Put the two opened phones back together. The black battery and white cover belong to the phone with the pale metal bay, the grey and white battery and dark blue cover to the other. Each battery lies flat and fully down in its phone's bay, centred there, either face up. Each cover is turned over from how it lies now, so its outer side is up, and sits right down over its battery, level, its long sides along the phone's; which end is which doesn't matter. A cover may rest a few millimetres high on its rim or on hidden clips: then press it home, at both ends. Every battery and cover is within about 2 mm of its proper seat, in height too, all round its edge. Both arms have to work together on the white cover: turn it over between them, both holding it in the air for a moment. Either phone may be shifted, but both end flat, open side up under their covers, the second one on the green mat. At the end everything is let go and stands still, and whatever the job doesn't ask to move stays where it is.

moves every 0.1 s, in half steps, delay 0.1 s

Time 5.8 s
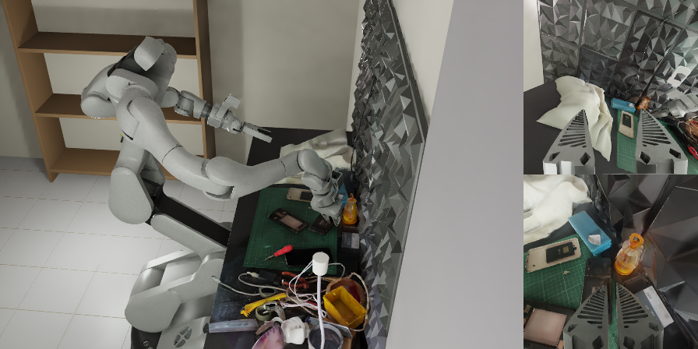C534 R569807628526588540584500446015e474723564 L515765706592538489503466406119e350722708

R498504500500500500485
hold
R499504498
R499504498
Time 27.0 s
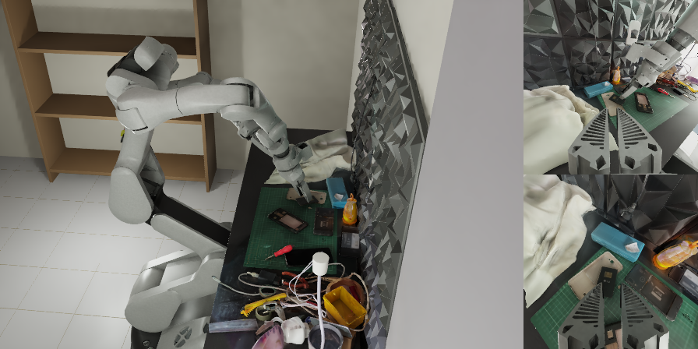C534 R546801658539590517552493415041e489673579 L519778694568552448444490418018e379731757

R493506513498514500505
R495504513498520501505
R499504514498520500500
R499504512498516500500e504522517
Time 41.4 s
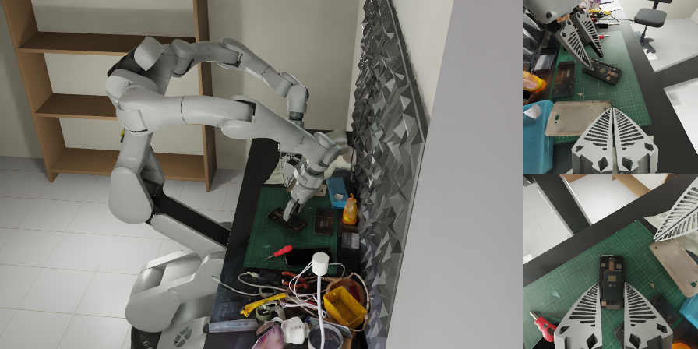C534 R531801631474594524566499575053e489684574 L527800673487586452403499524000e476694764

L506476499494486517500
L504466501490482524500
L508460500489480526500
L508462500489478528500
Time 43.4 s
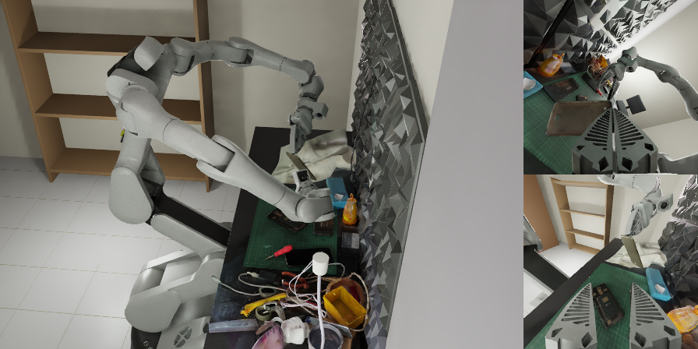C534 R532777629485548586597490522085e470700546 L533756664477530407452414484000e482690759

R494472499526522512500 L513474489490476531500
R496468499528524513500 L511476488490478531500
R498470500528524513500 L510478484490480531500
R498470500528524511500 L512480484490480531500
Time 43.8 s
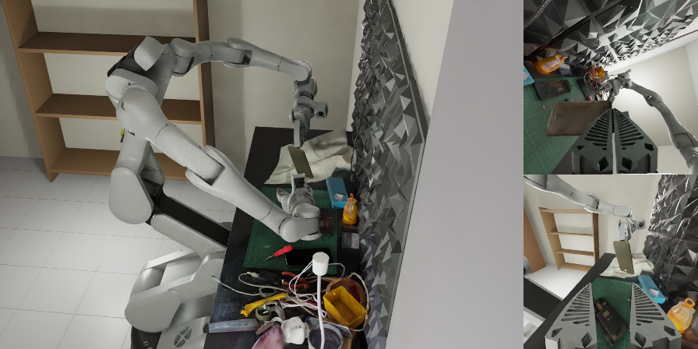C534 R531770629496530595600497505085e463703541 L537748661488518402474405486000e480692761

R500470502528524511500 L511482482490478531500
R498470501528524513500 L511484480490478531500
R499470504526524512500 L508488477490480531500e484500515
R501470506526524512500 L508490475490480531500e482498514
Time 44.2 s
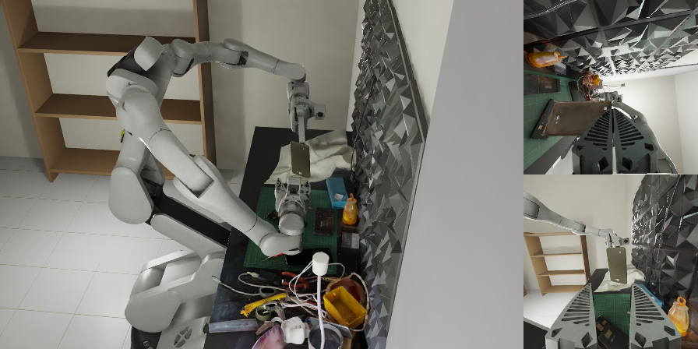C534 R532762630511511599599506488085e455706536 L539742655500507400499400493000e477694764

R500472508526522511500 L516484475491480527500
R498478510524520510500e460524488 L512490476492482525500
R496488507517516508500e467522492 L504504483496486517500
R493500504513512507500 L504504484497488514500
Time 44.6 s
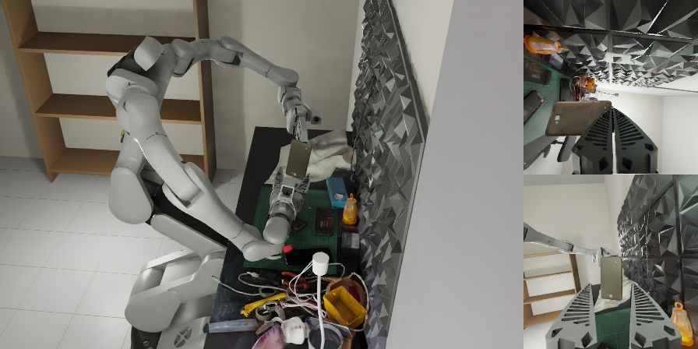C534 R532756632525496597596515476085e449709534 L542738650512501401516401501000e473693767

R496498507513510507500 L504504484497490514500
R500494508511510505500 L501508486499492512500
R500496508509508504500 L503508488500492510500
R501496506507508504500 L502506490498494508500
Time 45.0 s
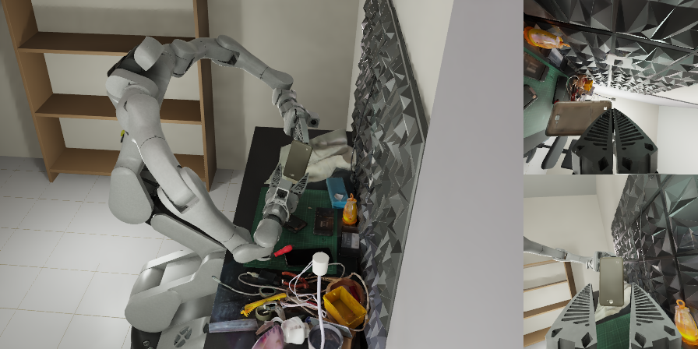C534 R532755634531490595594521472085e446711533 L543737647518499402524403505000e471693768

R500500502504506501500 L501508494499496506500
R499500504504504501500 L501510494501496506500
R499500506505506503500 L500508492500494508500
R501500506507506504500 L500508492498494508500
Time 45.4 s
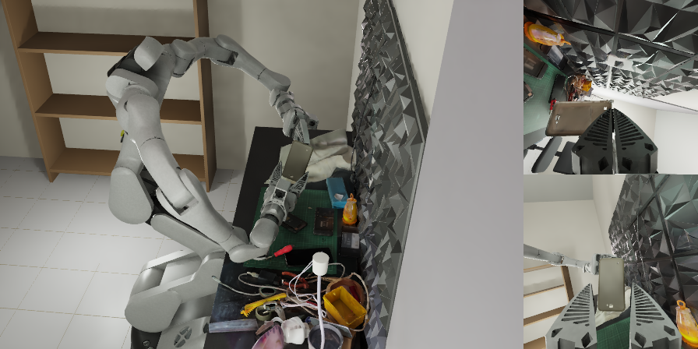C534 R532754635534487593592523469085e445712533 L543736645521498402528404508000e470693769

R500502502504504501500 L501510496
R498504501 L500510500
L500508500
R498502501 L502508500
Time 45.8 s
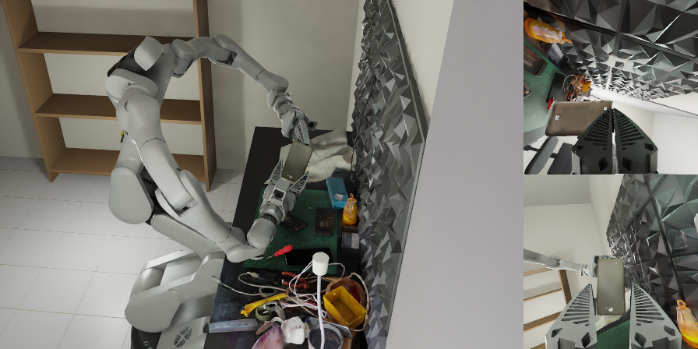C534 R533754635536485592592525468085e444712533 L543736645522498403529405509000e470693769

R498502501 L502508500
R498502501 L501508502
R498502500 L501506502
hold
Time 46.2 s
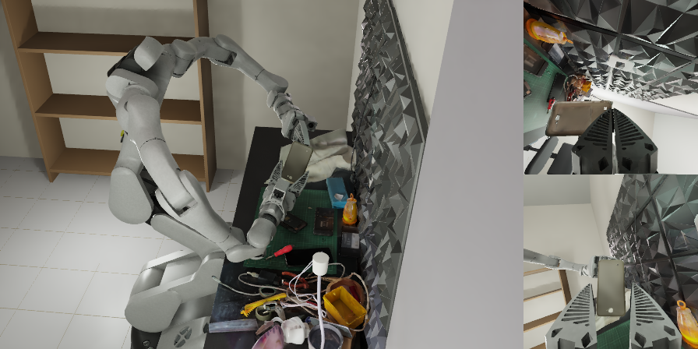C534 R533753636536485592592524468085e445712533 L543737645523498403530405509000e469694769

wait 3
R501500504
R504498509
R508494518
R508490525
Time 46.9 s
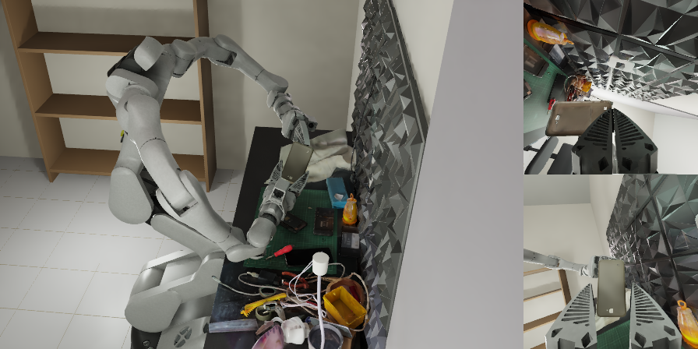C534 R533754637537485592591525468085e445712533 L543737645523498403530405508000e470694769

R507490520
R506494516
R506498516
R504498515
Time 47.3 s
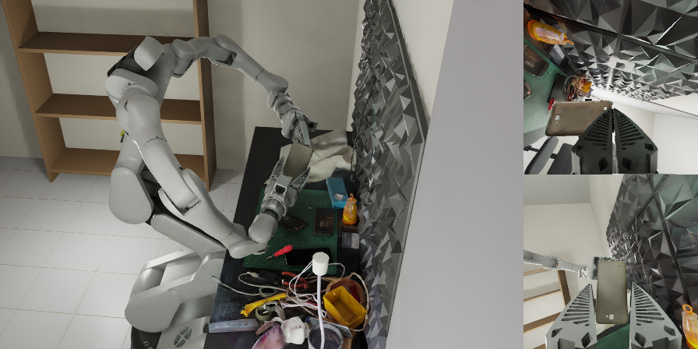C534 R534753641536485592591525468085e447712534 L543737645523498403530405508000e470694769

R505496514
R505496512
R505498512
R503500511
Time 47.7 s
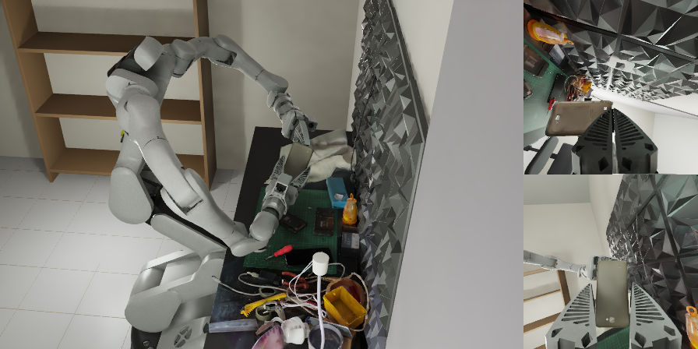C534 R535753643536485592591525468085e448712535 L543737645523498403530405508000e470694769

R504500507
R503498505
R503498503500500500479
R504498501500500500479
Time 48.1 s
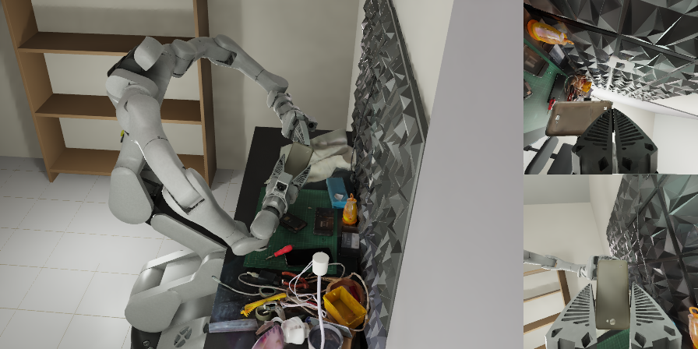C534 R535753644536485592591525468075e449713535 L543737645523498403530405508000e470694769

R502498500500500500490
R502498500500500500490
R502498500500500500490
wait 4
L498500500500500500520
L499500498500500500520
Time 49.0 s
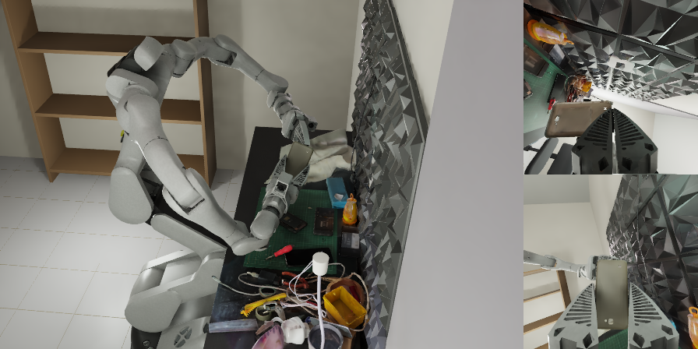C534 R535753644536485592591525468075e449713535 L543737645523498403530405508005e470694769

L500500498500500500515
hold
hold
hold
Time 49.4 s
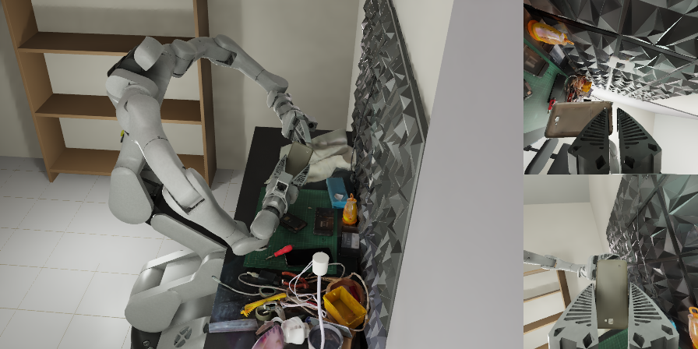C534 R535753644536485592591525468075e449713535 L544737645523499403530405508019e469694769

hold
L501500506
L503502513
R499502496497496497490 L507504529503500497509
R498506491493492496490 L511506540504502493508
R494512484483486494490 L511502538504504483530
R490518481477480492490 L511500530507504473527
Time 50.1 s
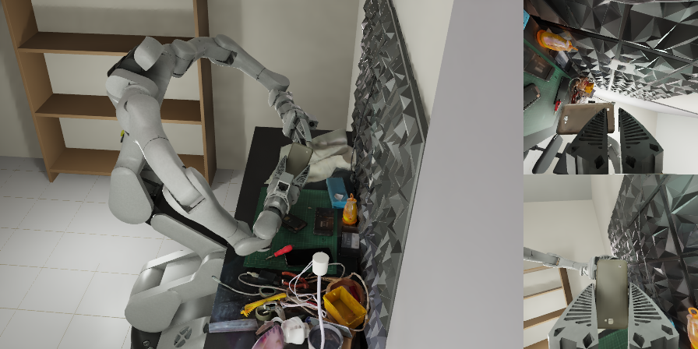C534 R535754643531490595594521472075e450711535 L545740651521501402524403505038e470693769

R495526480474478489490 L508500525510506469540
R496534485474478489490 L504502524510506467529
R494538490472476489490 L504500524510506466522
R493540494472476489490 L506502524510506467510
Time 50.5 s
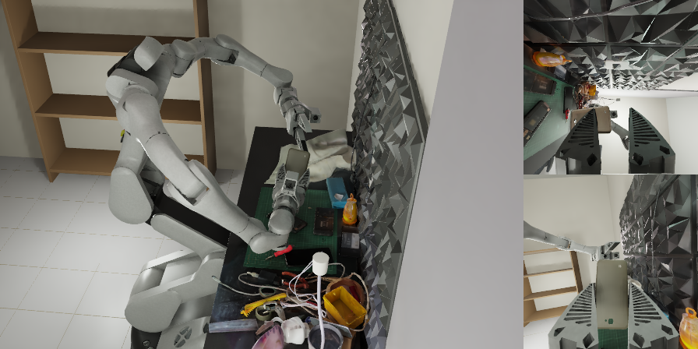C534 R533760639515506599598510484075e455707536 L544741655516504401500400496081e470692769

R495540497472476489490 L506504524510506467505
R494542499471474491490 L504504524509506465500
R496542499471474491490 L503502521509506465500
R498542501472476489490e536498529 L501506523510506467500
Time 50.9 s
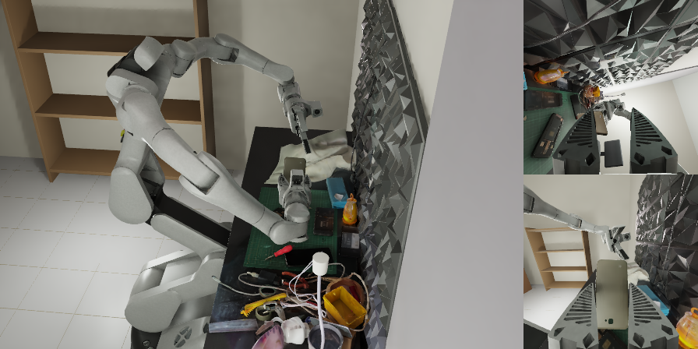C534 R533767639499525597600501501075e463705541 L545743660512508401475404489085e469691770

R498542501472476489490e536498531 L497504520510506467500
R496544499473476491490 L496504517510506466500
R494544501471474491490 L492506517510506466500e479502511
R497540503471474491490 L490506516509506465500e479504511
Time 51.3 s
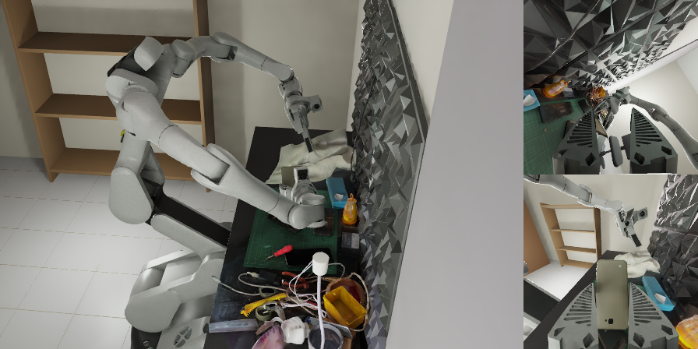C534 R532776639486544589598495518075e470703548 L544744663511514402451415483085e467690771

R498540501471474491490 L484520517510508469500
R496542501470474489490 L486516517510508467500
R498542501472474489490 L488508514510506466500
R501538502472474489490 L486508513510506466500
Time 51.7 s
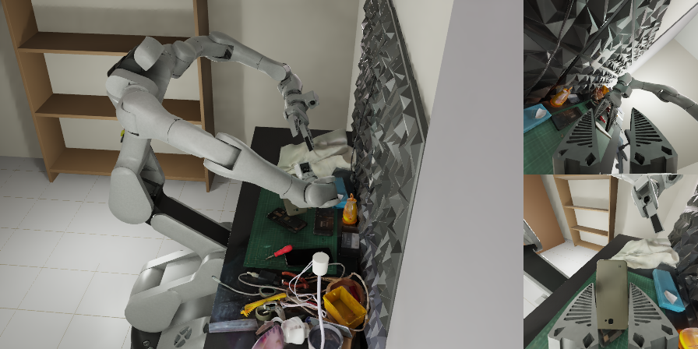C534 R532784639475562575593493537075e478700557 L541748666510519402432430479085e463690773

R498542500471474491490 L485508513510508466500
R498540500471474491490 L485510513510508466500
R496542499471476491490 L485510513510508466500
R496540501472474489490 L483510512510508466500
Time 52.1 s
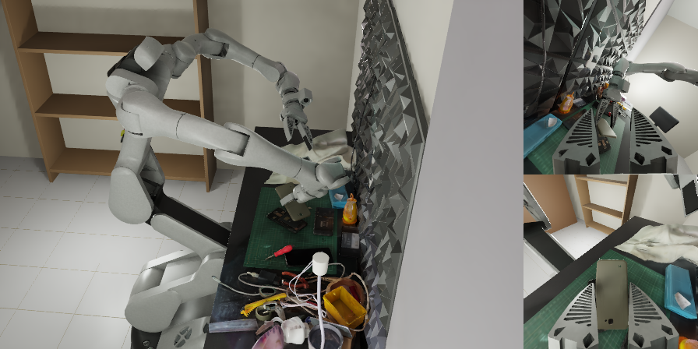C534 R532792639468577556584496553075e484699567 L538751669510525404416451478085e459688775

R500538500472474489490 L483508510510508466500
R502536500472476489490 L485510509512506468500
R500524500483486494490 L490506506507504481500
R502520500487488495490 L482518506505504487500
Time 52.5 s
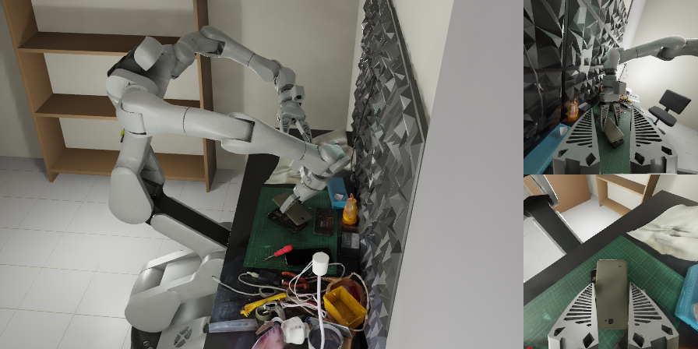C534 R531798640466587537575501566075e488697577 L536751670511529405406472480085e455687776

R501524494483486494490 L482522506508504483500
R497524497484486496490 L476532506507504487500
R497518497488490497490 L472540505505502495500
R495516495490494498490e505490520 L483524504504502491500
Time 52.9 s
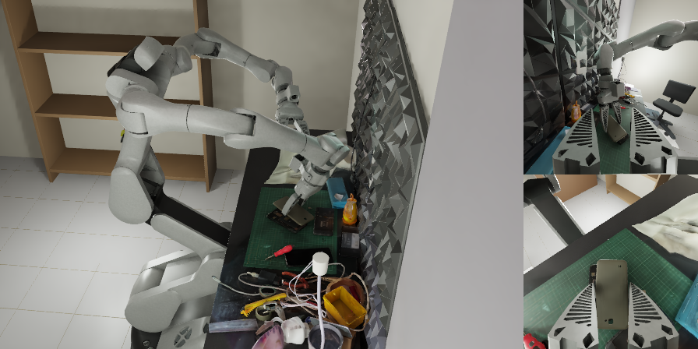C534 R533802640467591526570504571075e489697582 L535752671513531406403485481085e451689777

R497512495492494498490e504488517 L481524504507504487500
R501504504495494497490 L483520504508504485500
R501504504497494497490 L483520504505504489500
L483522504504504493500
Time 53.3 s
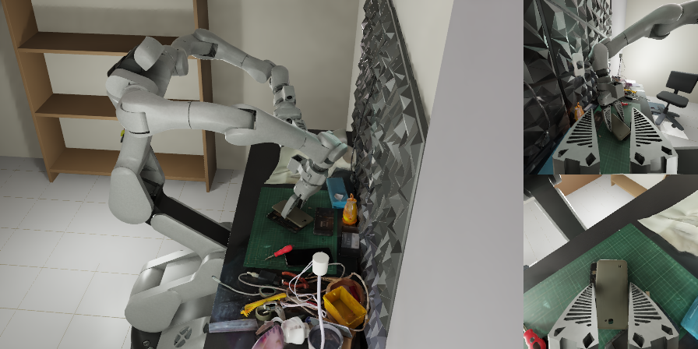C534 R532804640468592521568506573075e490695585 L533755671514534407401496483085e448690777

R499504494 L491510504504502491500
R498504493 L495506503503500495500
R498504493 L489514502
R497502495 L496508501
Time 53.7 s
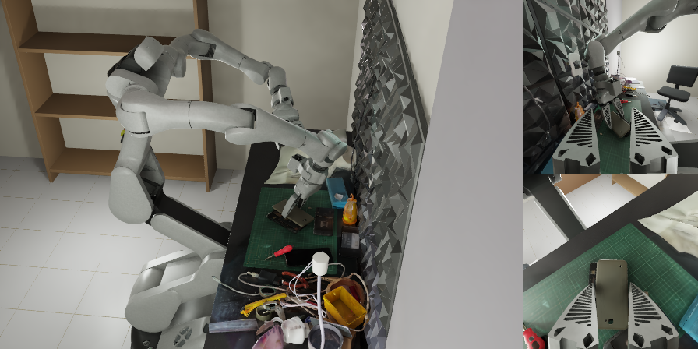C534 R532804640468593521567506574075e490695586 L532756672515535407401500484085e447690777

R499502498
hold
hold
hold
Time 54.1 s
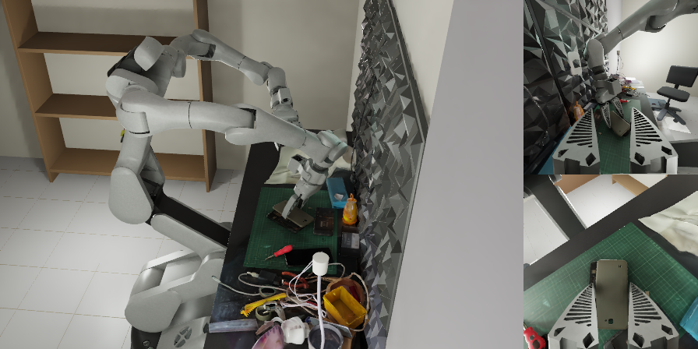C534 R532804639468593521567507574075e490695585 L531757672515535408401500484085e447690777

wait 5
R495502495
R490504489500498500490
R489506485500496500490
R487504485
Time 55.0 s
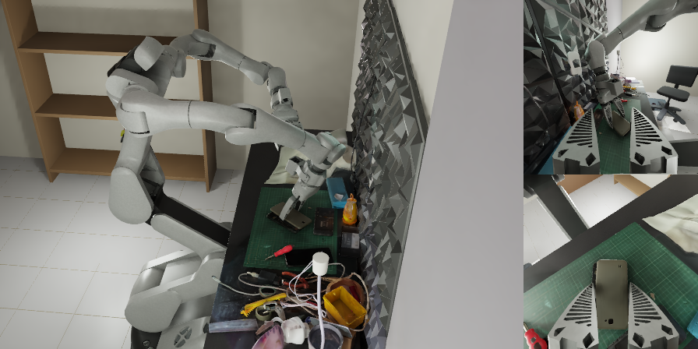C534 R530805637467592520566508575075e490694584 L531757672515535408401500484085e447690777

R491506487
R498504491500498498490
R503506497
R502504499
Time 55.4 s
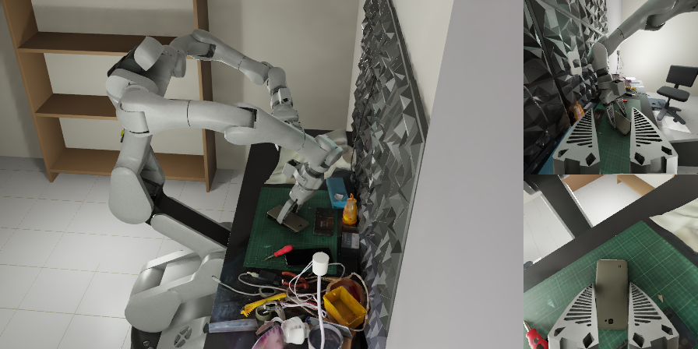C534 R528807636467592519564507576075e490693582 L531757672515535408401500484085e447690777

R502504500
R502502500
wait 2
R498502500
R496502499
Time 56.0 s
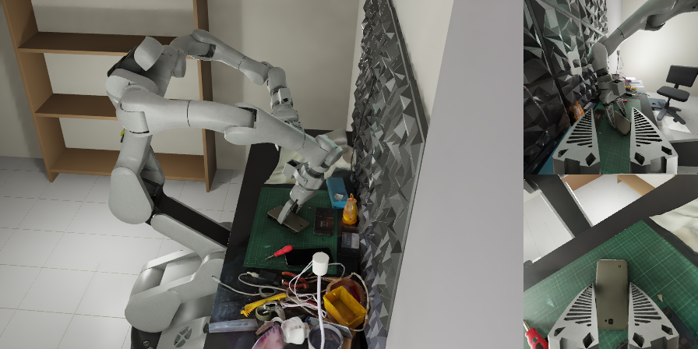C534 R528807636467592519564507576075e490693582 L531757672515535408401500484085e447690777

R494500499
R495500497e503478505
R497498497e502476507
R496496501
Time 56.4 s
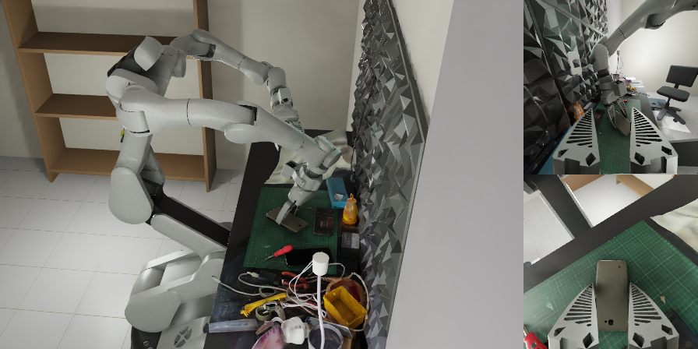C534 R527807635467592520565507576074e490691582 L531757672515535408401500484085e447690777

R496498501
hold
hold
R504500501501502496490
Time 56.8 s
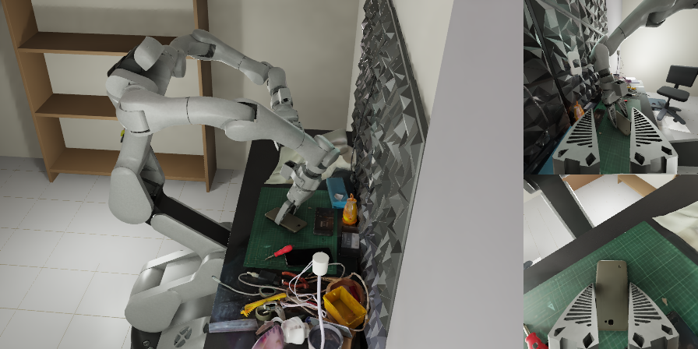C534 R526807635467592519564507576074e490688582 L531757672515535408401500484085e447690777

R504500501502502492490
R502500499502500492490
R503500497502500492490
R503502497502502492490
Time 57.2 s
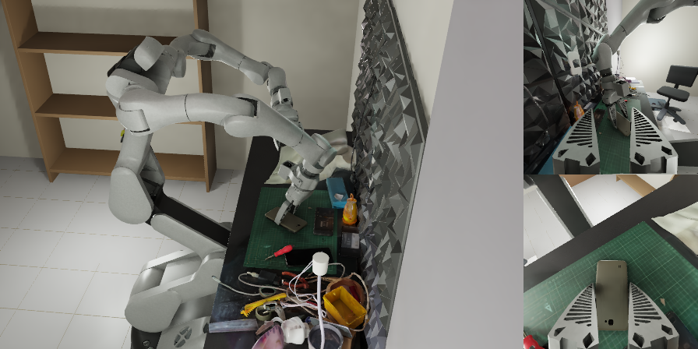C534 R526808636471593521564503576074e490684581 L531757672515535408401500484085e447690777

R505504497501502494490
R505506497501500494490
R505508497
R505510497
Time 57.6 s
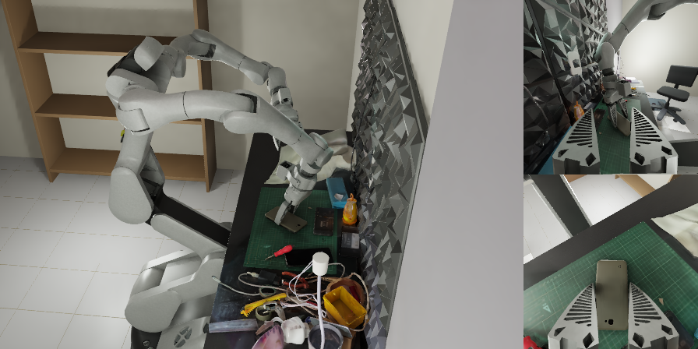C534 R526807636474594522564500577074e490681579 L531757672515535408401500484085e447690777

R505510497
R503508497
R503508497
R505508495
R505508497
R503508497
R503508497
R505508497
R505508495
R503508497
R503508497
R505508497
R505508497
R502506499
R500502500
R500502500499502498514
R500504500500502498514
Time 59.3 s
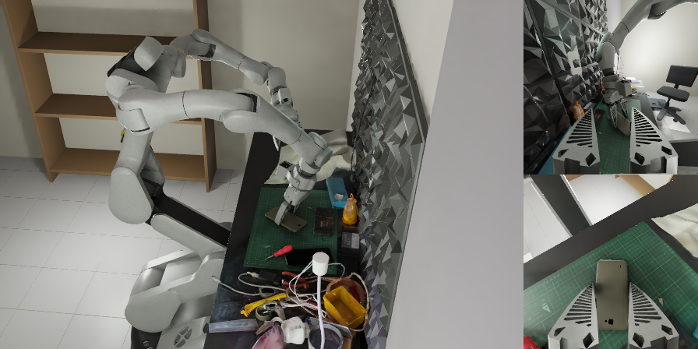C534 R526808636475594522565500576077e490680579 L531757672515535408401500484085e447690777

R500502500500502500510
hold
hold
hold
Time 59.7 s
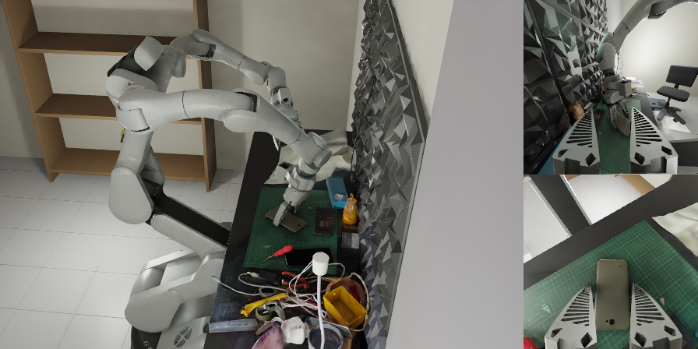C534 R526808636475594522565500576086e490679579 L531757672515535408401500484085e447690777

hold
R500488502
R502476500
R509454496
R513440491
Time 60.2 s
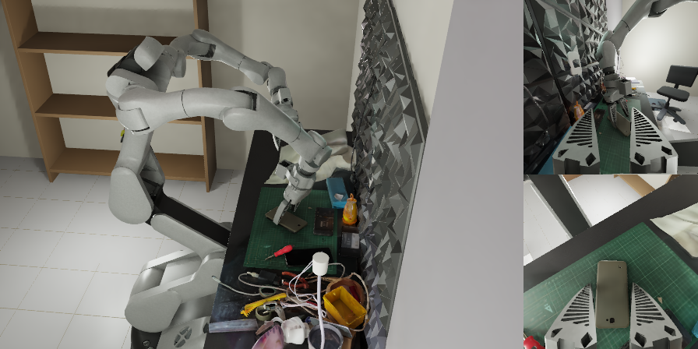C534 R526804635474594522565500576086e490677578 L531757672515535408401500484085e447690777

R516436492
R515438491e491478479
R509462496e494490482
R506488491
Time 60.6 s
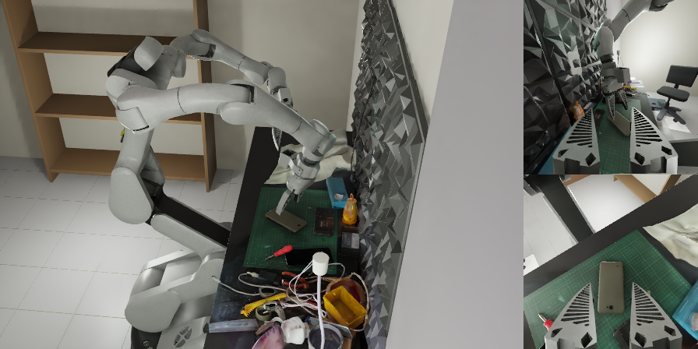C534 R528793634475594523566499576086e489672576 L531757672515535408401500484085e447690777

R501498494
R501498496
R501500496
R501500496
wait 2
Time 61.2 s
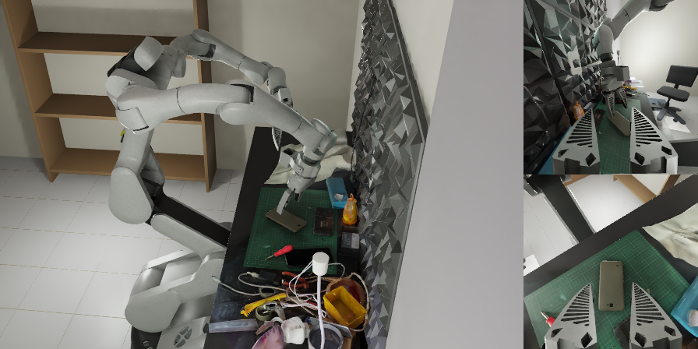C534 R528793634475594522565500576086e488672576 L531757672515535408401500484085e447690777

hold
hold
R485502513500500500470
R471506526500500498470
R458510539500500498460
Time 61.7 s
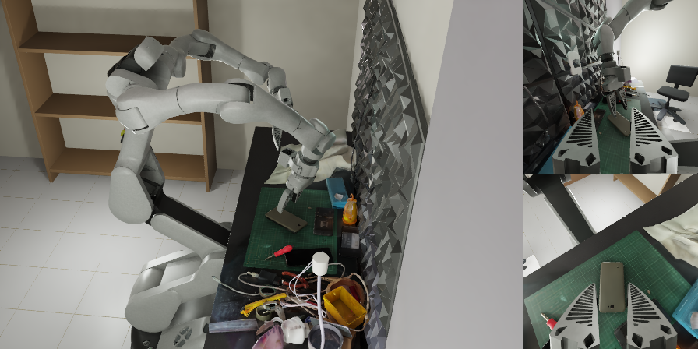C534 R526794636475594523566499576052e488670576 L531757672515535408401500484085e447690777

R450514543500500500472
R448518543500500500486
R450522545
R457530541e504508509
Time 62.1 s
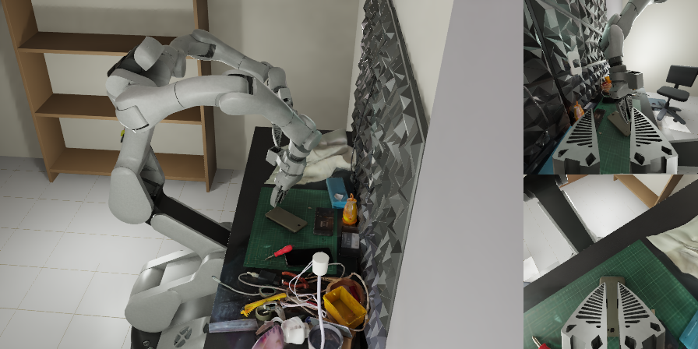C534 R516798644476594522566499576023e488667579 L531757672515535408401500484085e447690777

R462538538e506520508
R472542520
R483538512500502502500
R492530508
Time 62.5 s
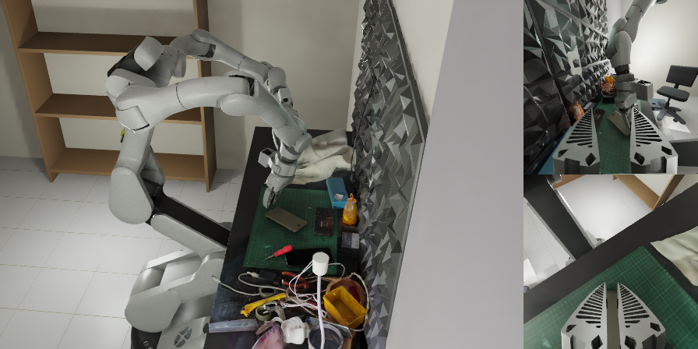C534 R511804649476594522566500575023e489669581 L531757672515535408401500484085e447690777

R497524505
R500516500
R505510495
R506506493
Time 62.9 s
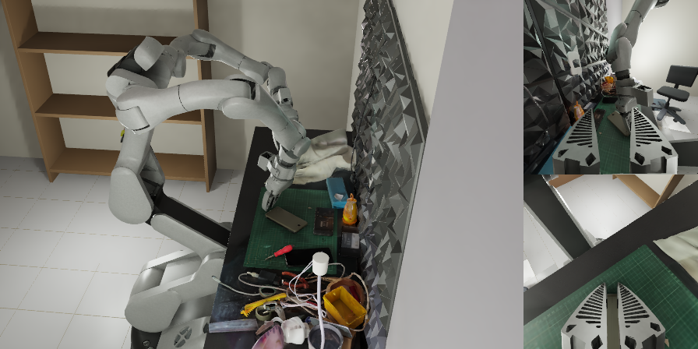C534 R512807649476595522566499575023e490671581 L531757672515535408401500484085e447690777

R503504495
R501502494
R501502494
R499504496
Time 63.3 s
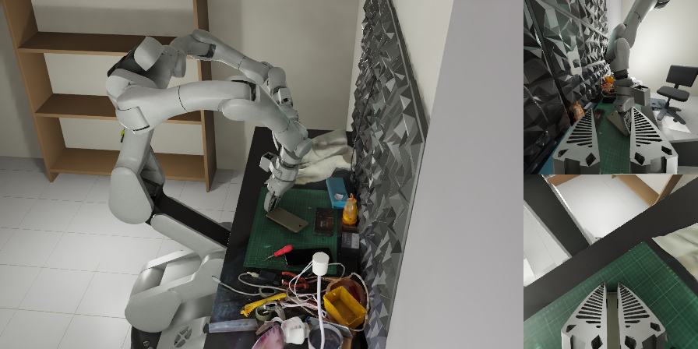C534 R513807648476595522566499575023e490672581 L531757672515535408401500484085e447690777

R499504496
R497504497
R497504497
R494496499
